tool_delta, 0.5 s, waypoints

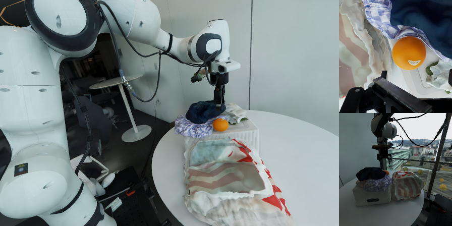R 189 277 606, -1 100 1, 44 -1 90, 88. Camera 564, -8 39 92, 98 20 0

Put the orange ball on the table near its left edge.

R505498575493485537500
